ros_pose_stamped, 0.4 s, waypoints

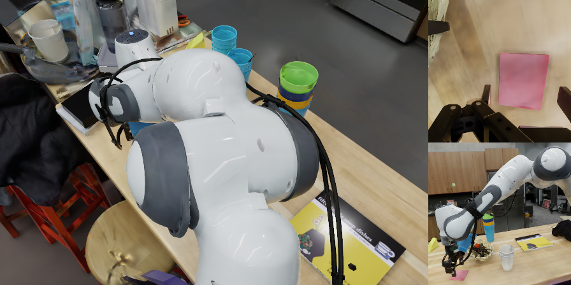R 564 -280 35, -1 1 -100, 37 93 1, 77. Camera -12 23 813, 46 -42 -78, -69 -73 -1
pose: {position: {x: 0.5644, y: -0.2801, z: 0.0351}, orientation: {x: -0.191, y: -0.982, z: -0.005, w: 0.009}}
gripper: {position: 0.0774}

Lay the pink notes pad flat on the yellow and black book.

pose: {position: {x: 0.5657, y: -0.2780, z: 0.0030}, orientation: {x: -0.192, y: -0.981, z: 0.001, w: -0.006}}
gripper: {position: 0.0773}
